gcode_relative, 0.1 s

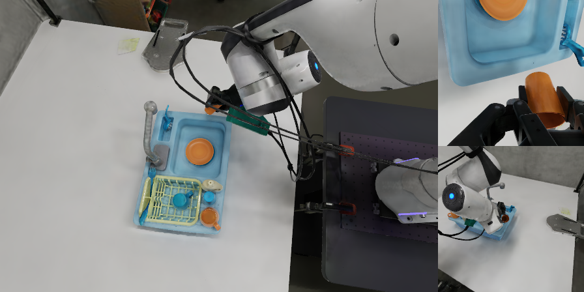R 584 -169 178, 64 -5 -77, 77 7 63, 39. Camera 513 174 829, 5 -31 -95, -99 -15 0

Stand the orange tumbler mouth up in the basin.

G91 G1 X4.3 Y4.7 Z0.1 A-2.4 B1.0 C3.0 S0.0
